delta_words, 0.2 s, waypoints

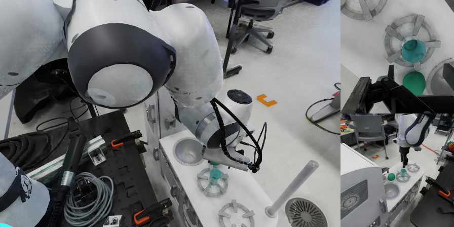R 188 723 431, 0 100 0, -95 0 31, 72. Camera 874, 0 72 69, 100 0 0

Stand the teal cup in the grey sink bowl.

R left 2 down 7 near 2 tipaway 0 open 1
